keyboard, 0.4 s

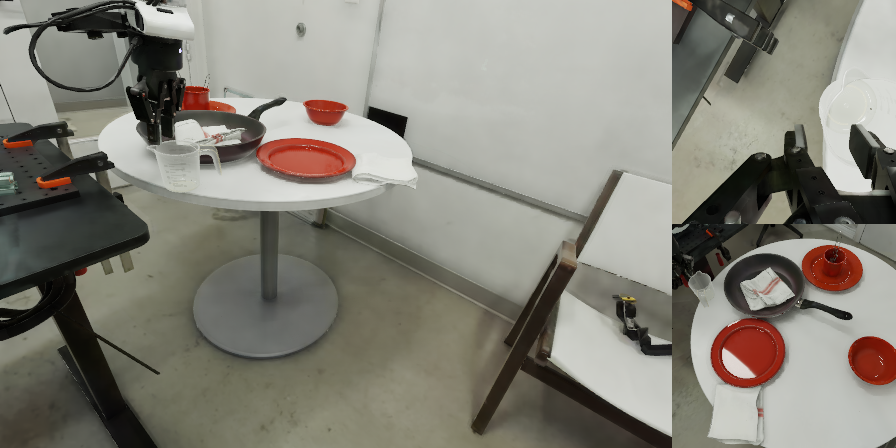R -291 215 593, -12 99 1, 13 1 99, 37. Camera 340, 6 53 85, 99 -11 0

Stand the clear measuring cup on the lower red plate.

> a2 f16 x1
